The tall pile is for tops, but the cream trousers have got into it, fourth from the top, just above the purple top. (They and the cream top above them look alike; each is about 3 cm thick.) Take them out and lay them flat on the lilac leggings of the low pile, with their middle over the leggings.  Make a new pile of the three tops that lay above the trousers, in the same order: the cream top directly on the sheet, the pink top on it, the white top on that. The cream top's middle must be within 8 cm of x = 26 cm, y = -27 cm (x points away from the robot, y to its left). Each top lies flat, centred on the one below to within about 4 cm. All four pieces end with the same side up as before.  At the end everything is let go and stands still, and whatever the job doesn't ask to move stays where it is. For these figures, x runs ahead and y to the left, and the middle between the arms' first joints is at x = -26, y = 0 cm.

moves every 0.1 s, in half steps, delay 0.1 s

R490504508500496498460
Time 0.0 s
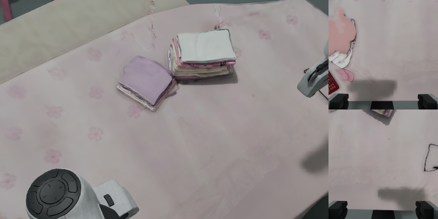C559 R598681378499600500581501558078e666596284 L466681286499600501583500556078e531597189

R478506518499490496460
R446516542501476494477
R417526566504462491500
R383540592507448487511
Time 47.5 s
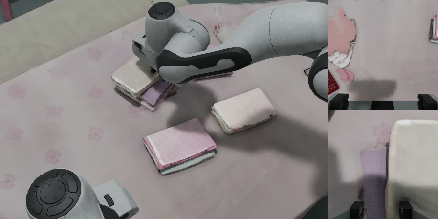C559 R496734425497600503424496565040e594641365 L466681286499600501583500556078e531597189

R503486495
R503488496
R502490498
R500494500
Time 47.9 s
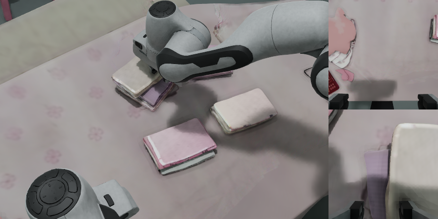C559 R497733423497600502423497564040e594640365 L466681286499600501583500556078e531597189

hold
hold
R497504504
R497504504
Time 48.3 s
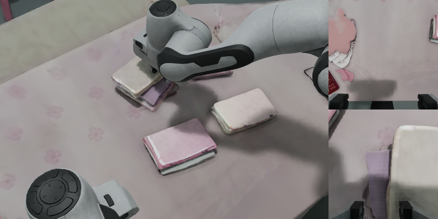C559 R497732423497600502423497564040e595639364 L466681286499600501583500556078e531597189

R497504504
R497504504
R497504504
R498504502
R498504502
R498494502
R498484502
R500470492508504510500
R501456484515506517500
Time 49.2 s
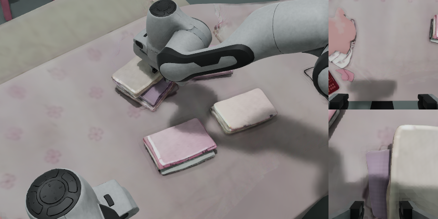C559 R497732424496600502424496564040e595637364 L466681286499600501583500556078e531597189

R515456450522514523500
R531458419524520523500
R554470377521528515500
R571480345517534506500
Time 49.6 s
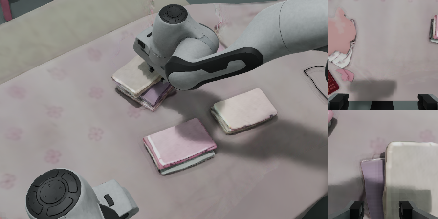C559 R496728417483598511431480570040e598628359 L466681286499600501583500556078e531597189

R580484325512538500500
R582486315509540498500
R581484317509540498500
R580484321509542498500
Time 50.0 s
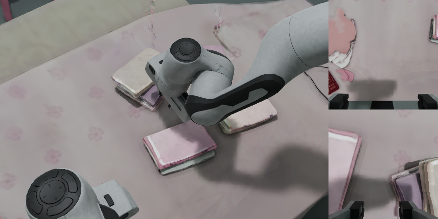C559 R504729390486598516446479581040e601615347 L466681286499600501583500556078e531597189

R575484338508538500500
R568484353506536501500
R553484393506526501500
R539484429506520501500
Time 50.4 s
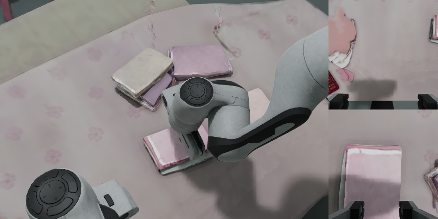C559 R513729366491598519462479590040e603607335 L466681286499600501583500556078e531597189

R523484468507512504500
R512486490507506504500
R504488503507502504500
R499490504505500503500
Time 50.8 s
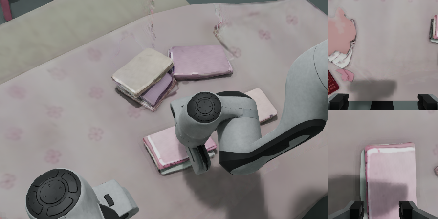C559 R516729362492598520467479592040e605604331 L466681286499600501583500556078e531597189

R496490501505498503500
R496490499505498503500
R496490497
R498492498
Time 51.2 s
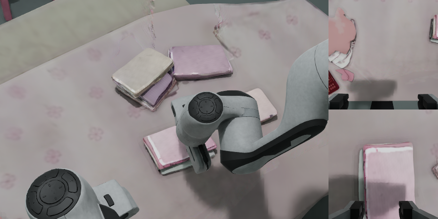C559 R516728362491597521467477591040e606604331 L466681286499600501583500556078e531597189

R498494498
hold
hold
hold
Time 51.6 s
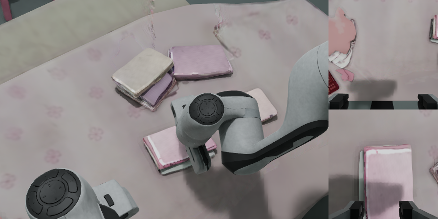C559 R516727362491597522466476591040e606603330 L466681286499600501583500556078e531597189

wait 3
R500516502
R500532502500498498500
R497568504
R493602505498496498500
R489612504
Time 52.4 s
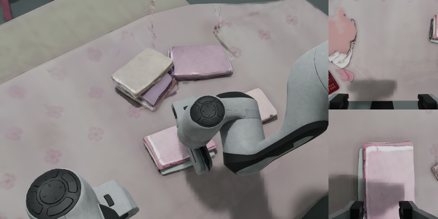C559 R517732362491597523465475590040e603605331 L466681286499600501583500556078e531597189

R486608507
R480584508
R476564509
R476542507
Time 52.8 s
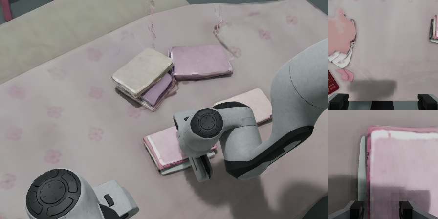C559 R518745362492597521464477591040e597611334 L466681286499600501583500556078e531597189

R478530508
R480520506
R482520507
R482520507500500500460
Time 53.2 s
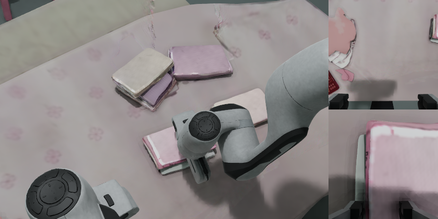C559 R517746362492597522464477590040e595613334 L466681286499600501583500556078e531597189

R485520505500500500460
R487522503500500500477
R489524504500500498491
R489522504500500500491
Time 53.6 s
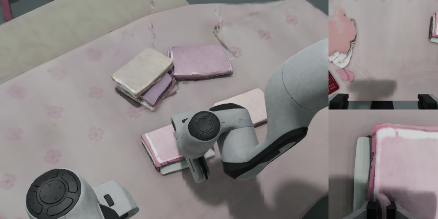C559 R516746362491597522464476590009e595613334 L466681286499600501583500556078e531597189

R491522504500500500491
R493522503
R493522503
R493520503
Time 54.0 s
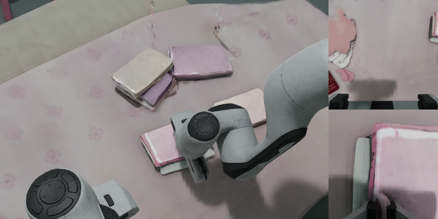C559 R516746362491597523464476590009e595613334 L466681286499600501583500556078e531597189

R493520503
R493520503
R493520503
R493520503
R493520503
R493520503
R493520503
R493520503
R493520503
R493520503
R493514503
R493506505
R492486509
R491464512
R487434524
R485404534
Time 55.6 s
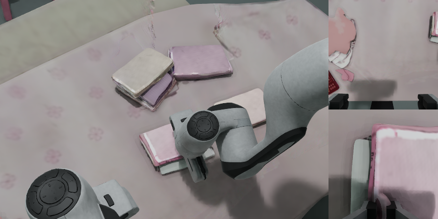C559 R515745363490597523465475590009e596612334 L466681286499600501583500556078e531597189

R481384551
R481376563
R479384571497498493491
R479396573497498493491
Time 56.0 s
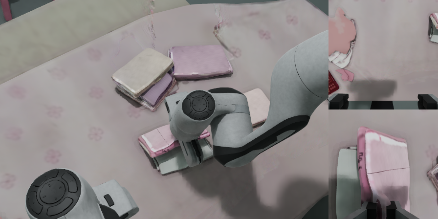C559 R510730373489597524466474590009e601609336 L466681286499600501583500556078e531597189

R484412566495498495491
R490422557495498495491
R516428548495498495491
R538428541495498495491
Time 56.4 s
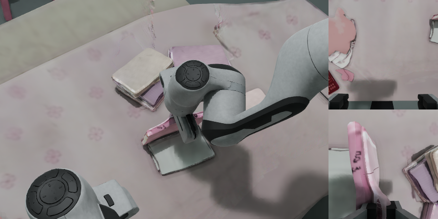C559 R508720384490596524466474590009e605606337 L466681286499600501583500556078e531597189

R575432542495496495491
R606436542495496495491
R643448548495496495491
R669458552495496497491
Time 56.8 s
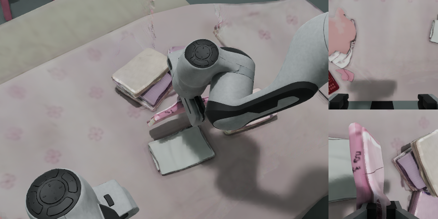C559 R518714394491597524465474590009e611603337 L466681286499600501583500556078e531597189

R683468555494496499491
R687472555496496501491
R673482551
R658488543497496504491
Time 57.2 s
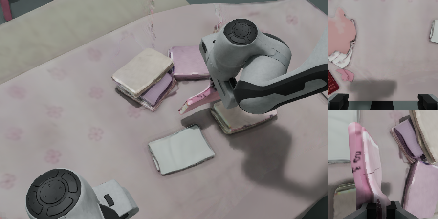C559 R543713406493597523465476591009e621598336 L466681286499600501583500556078e531597189

R629502529497494504491
R604514520499494504491
R574526497497496504491
R555536479496496501491
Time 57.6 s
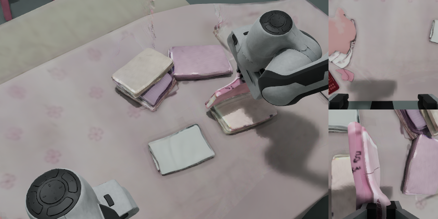C559 R561717412493597522464477590009e627596336 L466681286499600501583500556078e531597189

R540542453492496500491
R533548439488496500491
R534556425484496497491
R534560415480496496491
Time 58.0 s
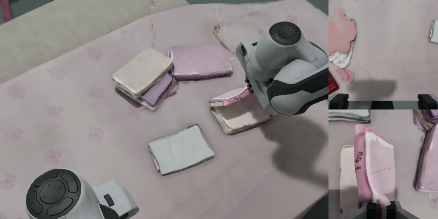C559 R566725405495598518464482591009e627596337 L466681286499600501583500556078e531597189

R531564419480496496491
R528568424480498496491
R522562443482498496491
R517558457484498499491
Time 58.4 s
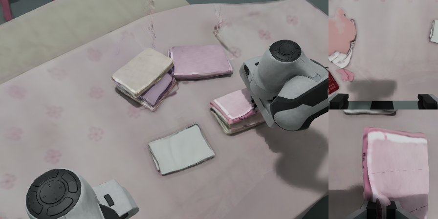C559 R571737393500600508463493593009e624598340 L466681286499600501583500556078e531597189

R510544473488498500491
R505532485491498502491
R502516492495498503530
R498504498497498504530
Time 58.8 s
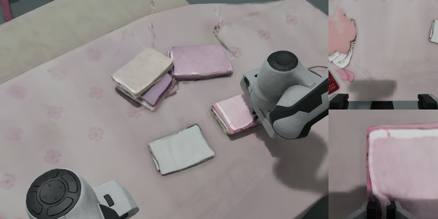C559 R572742390501600504463496593013e622600343 L466681286499600501583500556078e531597189

R498496500497498504526
R498494500497498504505
R498494500
R498494500
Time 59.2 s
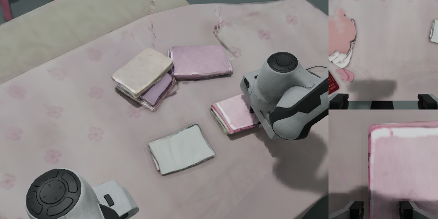C559 R572743390500600504463497593039e622601343 L466681286499600501583500556078e531597189

R500494502
R500494500
R500494500
R500494500
